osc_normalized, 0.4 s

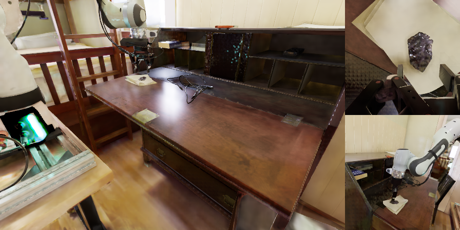R 563 119 39, 3 2 -100, -46 89 1, 55. Camera -38 -641 274, 65 59 -48, 66 -75 -2

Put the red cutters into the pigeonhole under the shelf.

[0.224, -0.333, 0.379, -0.006, -0.247, -0.326, -0.37]
